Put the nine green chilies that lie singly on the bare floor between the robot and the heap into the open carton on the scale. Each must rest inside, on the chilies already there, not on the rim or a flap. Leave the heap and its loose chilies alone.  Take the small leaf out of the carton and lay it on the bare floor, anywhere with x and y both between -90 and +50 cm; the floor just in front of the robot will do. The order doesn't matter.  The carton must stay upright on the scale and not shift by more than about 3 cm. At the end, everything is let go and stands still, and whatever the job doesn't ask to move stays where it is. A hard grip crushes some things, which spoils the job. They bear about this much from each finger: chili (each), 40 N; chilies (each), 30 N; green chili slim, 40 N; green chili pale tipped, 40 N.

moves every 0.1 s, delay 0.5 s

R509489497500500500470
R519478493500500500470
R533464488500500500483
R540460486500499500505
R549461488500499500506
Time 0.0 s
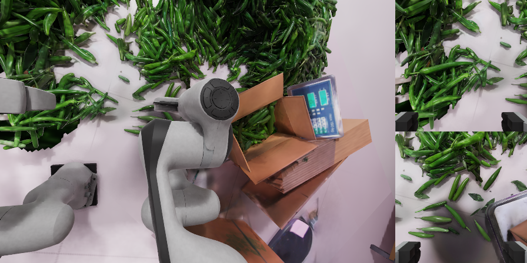C608 R528634253499600497600500493078e522546139 L420633257501600498600499493079e413546144

R555463490500498500500
R560470490
R561476490500497500500
R563485487500496500500
R564490485500495500500
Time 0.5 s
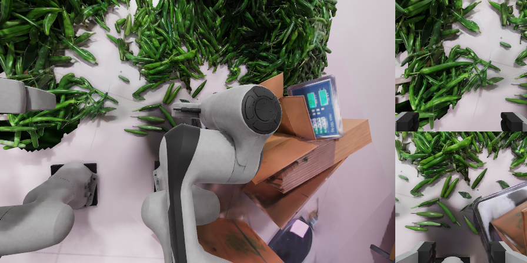C608 R542620248500600498600500494048e521549133 L420633257501600498600499493078e413546144

R559496482499495500500
R554500482500496500500
R545502483500496500500
R540503485500496500500
R531502488
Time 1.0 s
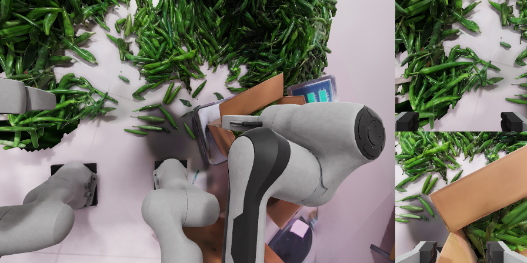C608 R573607242500600500600500499046e521549133 L420633257501600498600499493078e413546144

R525502492500498499500
R513501496
R504501498
hold
hold
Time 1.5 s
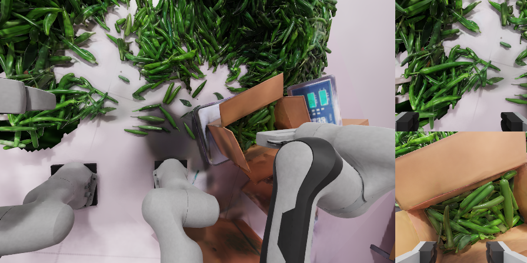C608 R597607232500600500600501506046e524547136 L420633257501600498600499493078e413546144

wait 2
R500504501493501500500
R499507503487502499500
R499511508480503499500
R499512510477504499500
R499515506474505499500
R498516506473505499500
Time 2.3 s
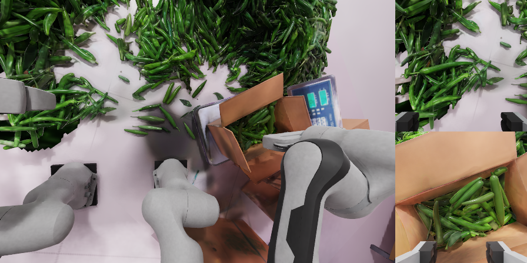C608 R601608230500600499600500507046e526546140 L420633257501600498600499493078e413546144

R497518504475505500500
R499518502477504500500
R500519496481503500500
R499521492483503501500
R499524486489503501500
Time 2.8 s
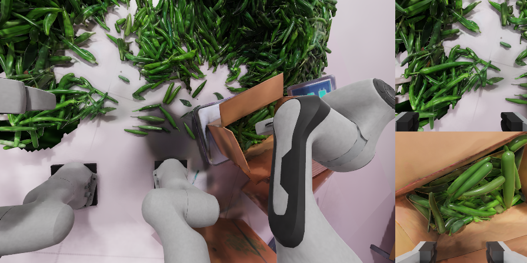C608 R600615233500592461600500500046e530541160 L420633257501600498600499493078e413546144

R500525482493502500500
R500520480
R499516483
R499507492
R500502497
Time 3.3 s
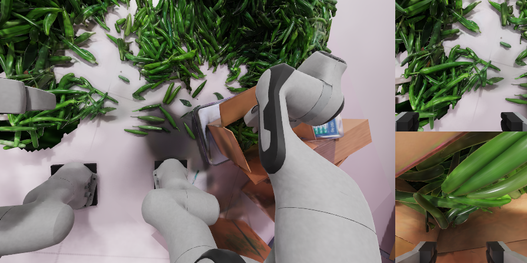C608 R599626231495572431600500494046e534540181 L420633257501600498600499493078e413546144

hold
hold
hold
hold
R499508491
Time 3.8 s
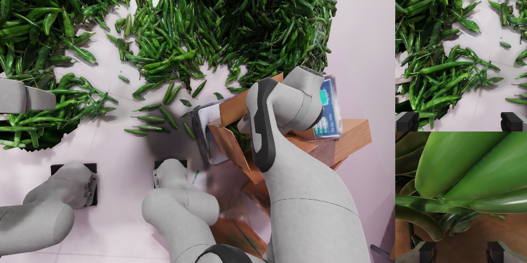C608 R599634224495569428600500492046e535540181 L420633257501600498600499493078e413546144

R498517482
R498521479
R499517482
R500510490
R500508492
R500505495501500500495
R500501498501500500495
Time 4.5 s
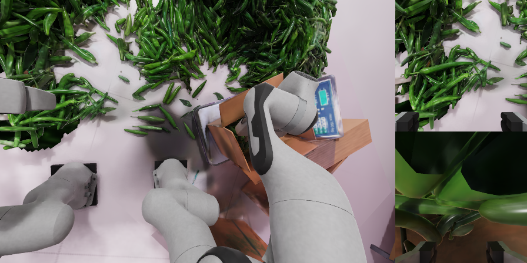C608 R598638219494569427600500492046e535540180 L420633257501600498600499493078e413546144

R501499500501500500495
R501500500500500500495
R501500500500500500495
R501500500500500500495
R501500500500500500495
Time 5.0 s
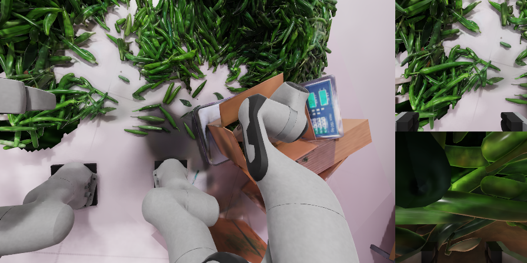C608 R598643215495569428600500493040e535540178 L420633257501600498600499493078e413546144

R500500500500500500495
R500501500500500500495
R500501500500500500495
R500501500500500500495
R500500500500500500509
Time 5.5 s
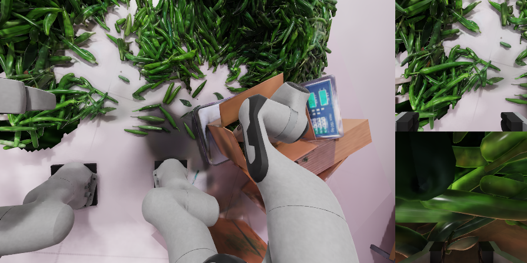C608 R598642215495569428600500493028e535540177 L420633257501600498600499493078e413546144

R501494507
R502488513
R500476524
R497470530
R489464538500501501500
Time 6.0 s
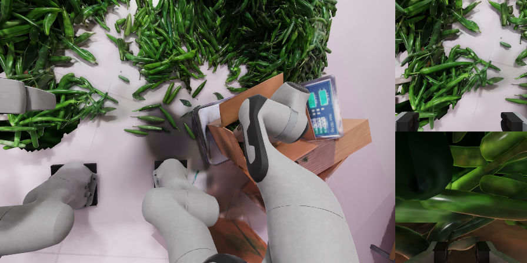C608 R598642215495569428600500493025e535540178 L420633257501600498600499493078e413546144

R482462541500502501500
R470464541500504500500
R462467540499505500500
R453475537499505500500
R449479536499505499500
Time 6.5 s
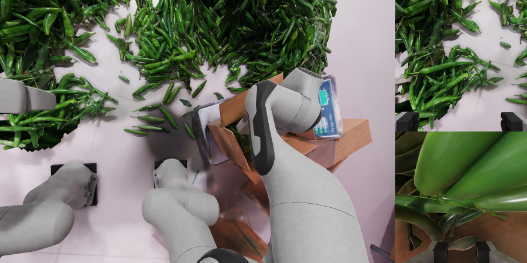C608 R598633225495570429600500493025e534540181 L420633257501600498600499493078e413546144

R444486531500506499500
R442490528500507500500
R441499524499508500500
R440505522499508500500
R440515517499507500500
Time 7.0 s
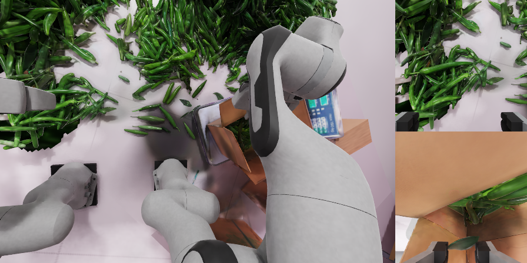C608 R581617246491570429599499487025e532541187 L420633257501600498600499493078e413546144

R440521513500508500500
R443531507500509500500
R445535505500509500500
R448539501500509500500
R449541500500509500500
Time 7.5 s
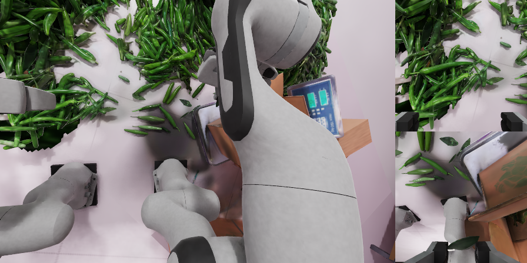C608 R551616260483569430597498475025e529542191 L420633257501600498600499493078e413546144

R452544497501509500500
R453545496501509500500
R454546495500510500500
R455547495500510501500
R457549495501509501500
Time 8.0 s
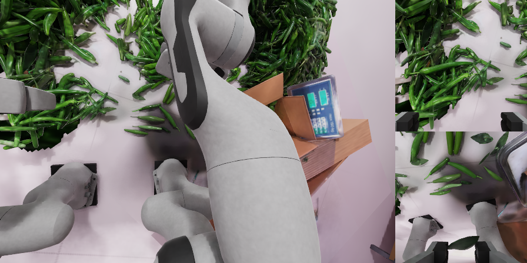C608 R522633263473569433592498460025e526542195 L420633257501600498600499493078e413546144

R458549494501509501500
R459550494500509500500
R461551495500509500500
R466551496501507501500
R469549495501506501500
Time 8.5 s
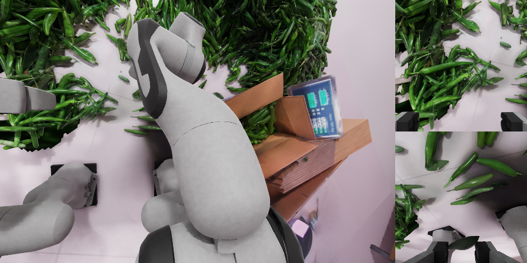C608 R499657262462569439584499446025e522545201 L420633257501600498600499493078e413546144

R477544497500505501500
R482540498500504501500
R489533501
R494528501501502500500
R497519501
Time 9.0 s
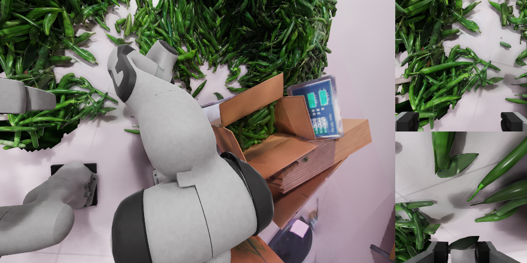C608 R480684259453570446575499434025e516552215 L420633257501600498600499493078e413546144

R498514501
R498506501
R498502501
R499498500
R499498500
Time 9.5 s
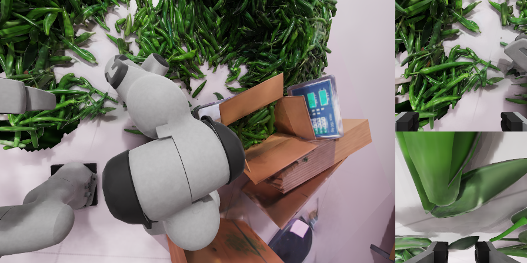C608 R474703258450570448572499430025e511562227 L420633257501600498600499493078e413546144

R499498500
R499498500
R499498500
hold
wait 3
R500500500500499500516
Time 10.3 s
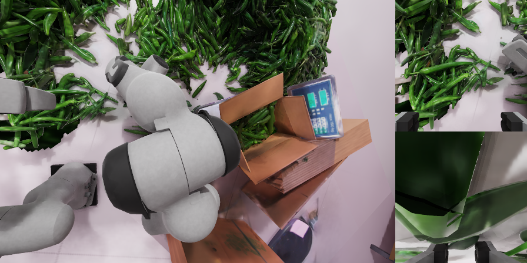C608 R474705258450570449571500430025e511564229 L420633257501600498600499493078e413546144

R500500500500499500516
R500500500500500500510
hold
hold
hold
hold
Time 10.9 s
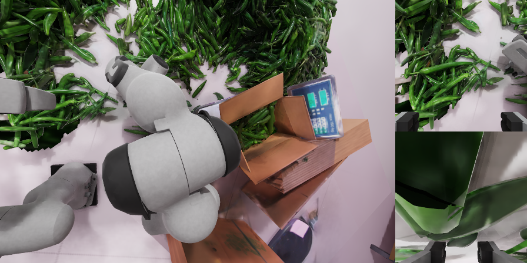C608 R474705258450570449572500430036e511564229 L420633257501600498600499493078e413546144

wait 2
R505487505
R509475509
R518466508501494499500
R523470503503489497500
R527480496505483495500
R528484493506480494500
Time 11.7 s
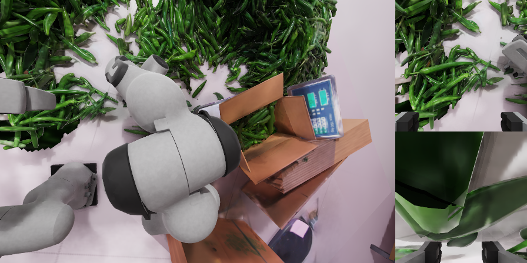C608 R474705258450570449572500430038e511563228 L420633257501600498600499493078e413546144

R531489489508476494500
R533493487509474495500
R534497485510473496500
R532499484511473497500
R531500485512473498500
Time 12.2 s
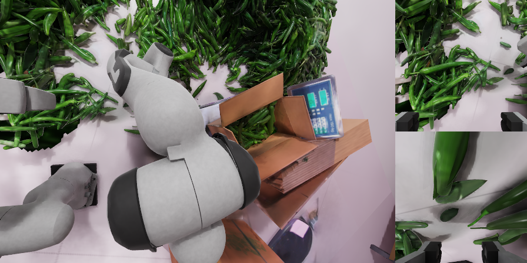C608 R484691261462575445583501444038e514555219 L420633257501600498600499493078e413546144

R531500483512473499500
R531501483511473500500
R531502484511473501500
R528503486510475502500
R526503486510478503500
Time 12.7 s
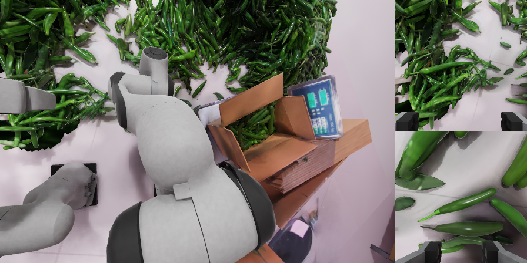C608 R500688254494586449599501489038e515549209 L420633257501600498600499493078e413546144

R522502488508481503500
R519501489507483503500
R515501492504487502500
R512501494504490502500
R506501497502494501500
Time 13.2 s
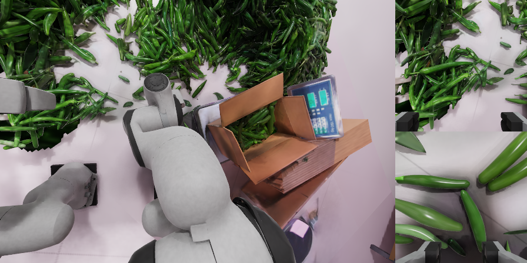C608 R515689246512594469593500536038e519544198 L420633257501600498600499493078e413546144

R502500499
hold
hold
hold
hold
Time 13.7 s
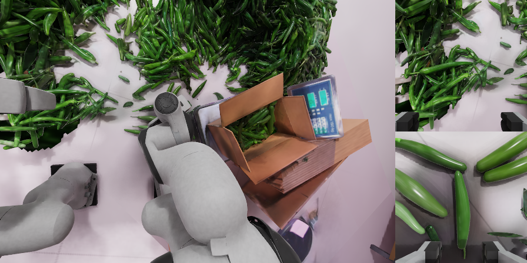C608 R522690242514597482582499558038e523542193 L420633257501600498600499493078e413546144

R504514497501501504505
R507528493502502507505
R508538491502502506500
R505536494501501503500
R501524499
R502519499
R501509499500500500476
R500504500500500499476
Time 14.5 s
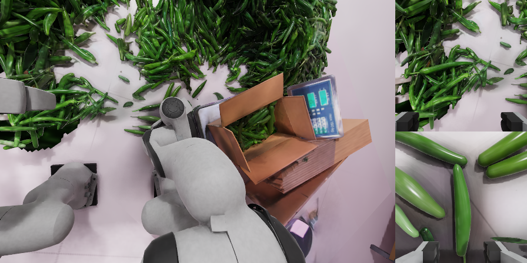C608 R524697240508598483582503557042e523544199 L420633257501600498600499493078e413546144

R500500502501500499488
hold
hold
hold
hold
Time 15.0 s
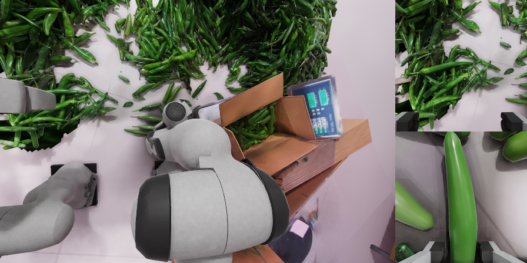C608 R525707238507598484582504557024e522551214 L420633257501600498600499493078e413546144

hold
R499489501
R498477503
R498461506
R499454507
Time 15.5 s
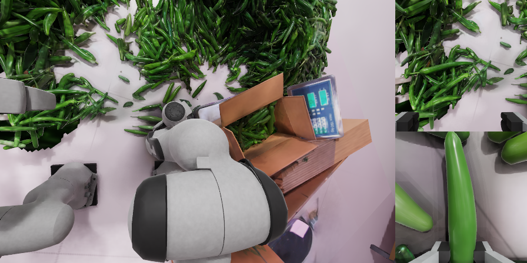C608 R525706239507598484582503557018e521550213 L420633257501600498600499493078e413546144

R500453508500499501500
R501454509
R502459508
R502463507500500501500
R501479504
R500493500
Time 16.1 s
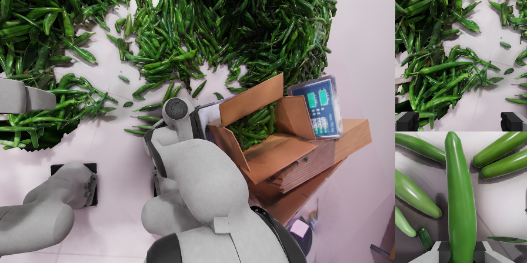C608 R525691242508599485582502557018e524543194 L420633257501600498600499493078e413546144

R499503498
R499502500
hold
hold
R502481505500498501500
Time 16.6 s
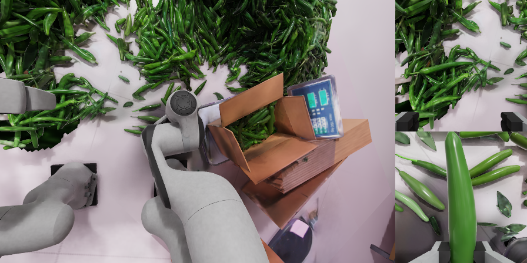C608 R526674245507599486582503557018e526539171 L420633257501600498600499493078e413546144

R504462509501497501500
R508440512502497502500
R510435511502497502500
R513436512501496502500
R515436513501496502500
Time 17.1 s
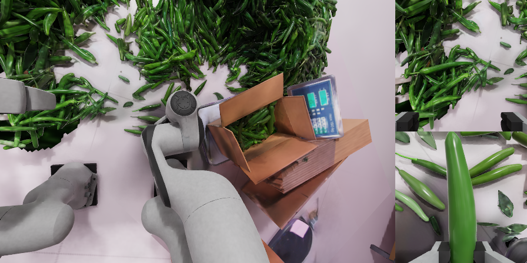C608 R526675246506599486581503558018e526539170 L420633257501600498600499493078e413546144

R520438511501497502500
R525439508502497502500
R532449505502496502500
R536457503502496502500
R544471499501497503500
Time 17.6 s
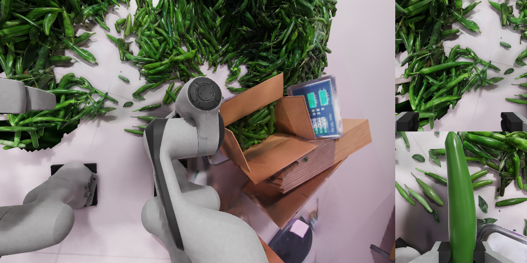C608 R531645252504599490578503563018e529542149 L420633257501600498600499493078e413546144

R549477496502498503500
R557486488502498503500
R562492483503498503500
R563500477503499503500
R563505476503500502500
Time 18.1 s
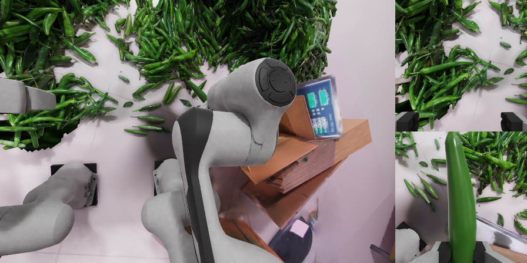C608 R546618256501600495573503568018e530545141 L420633257501600498600499493078e413546144

R558513473503500501500
R555518472503500501500
R545527472503501500500
R536532473503501500500
R523538477503501499500
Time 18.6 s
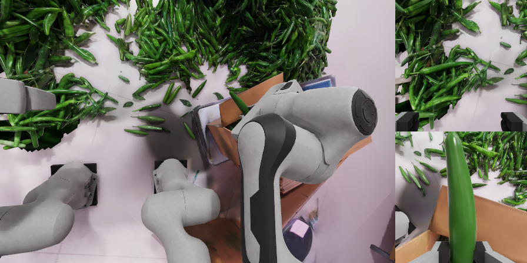C608 R577614248495600500572504570018e532547138 L420633257501600498600499493078e413546144

R517539479502502498500
R508536487
R503533494
R502524500
R502519501
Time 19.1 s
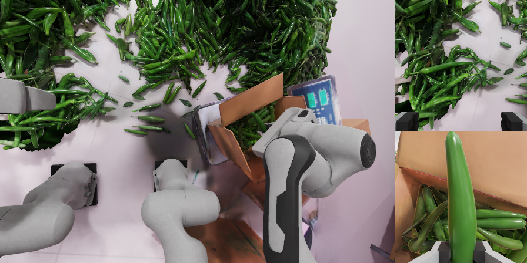C608 R600626233494600505573501568018e533548137 L420633257501600498600499493078e413546144

R500509501
R500503500
hold
hold
hold
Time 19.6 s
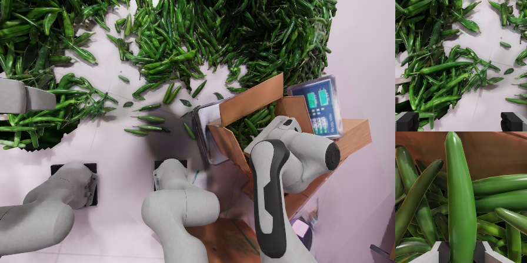C608 R603641228495600507574499567018e534547139 L420633257501600498600499493078e413546144

hold
R500500500501500500517
R500500500501500500517
R500500500501500500510
hold
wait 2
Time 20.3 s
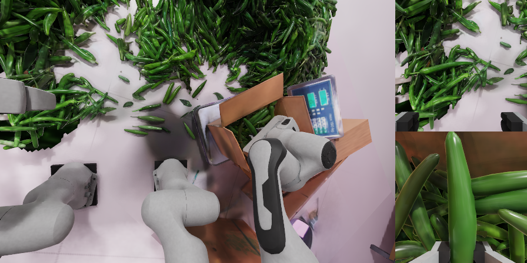C608 R603643228496600507574499567021e535546140 L420633257501600498600499493078e413546144

hold
hold
R500487499
R500473499
R495460505499497502500
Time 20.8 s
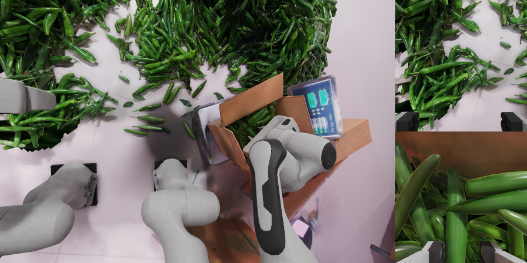C608 R603643228496600507574498567033e534547139 L420633257501600498600499493078e413546144

R490459511499494504500
R479463522499491506500
R473466526499489506500
R460471528499487507500
R452475530499486508500
R445482530499486508500
R444487529499486508500
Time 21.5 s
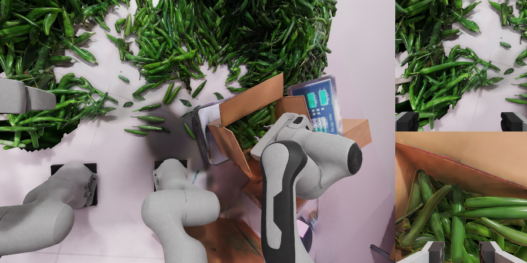C608 R600628232492599507570500572033e534549135 L420633257501600498600499493078e413546144

R443495527499485508500
R443501527499485508500
R444510526498484507500
R444517525498484507500
R449529523498484507500
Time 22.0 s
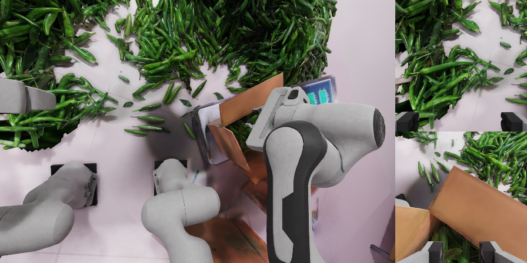C608 R578616247479598503549508587033e539548138 L420633257501600498600499493078e413546144

R453537521498484508500
R459545518498484507500
R461548518498485507500
R464552514498486506500
R467555513499486506500
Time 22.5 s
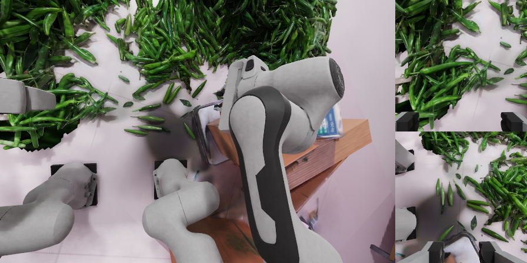C608 R548620260467594492520515597033e543545149 L420633257501600498600499493078e413546144

R470557509500488505500
R471557506501489505500
R473558499502492504500
R474558496503494503500
R477553489505497502500
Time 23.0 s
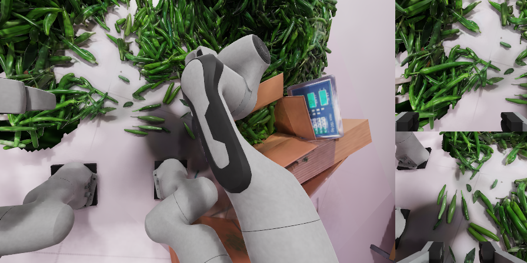C608 R527644268460589478490520598033e538541173 L420633257501600498600499493078e413546144

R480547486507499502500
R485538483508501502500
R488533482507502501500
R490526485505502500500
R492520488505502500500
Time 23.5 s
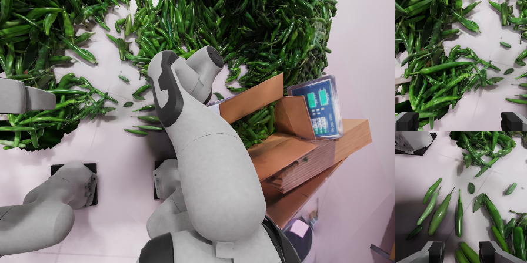C608 R513673268459587474473516595033e520543197 L420633257501600498600499493078e413546144

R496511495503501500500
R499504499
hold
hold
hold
